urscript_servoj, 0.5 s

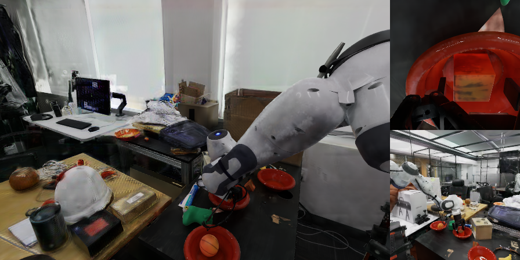R joints 46 82 -42 -84 47 144 73, 652 45 43, 4 -27 -96, 99 13 0, 75. Camera 244 584 604, 71 -61 -35, -65 -76 1
servoj([0.7988, 1.4264, -0.7391, -1.4677, 0.8185, 2.5171, 1.2810])
rq_move(37)

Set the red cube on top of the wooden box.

servoj([0.8015, 1.4200, -0.7368, -1.4828, 0.8195, 2.5220, 1.2766])
rq_move(162)
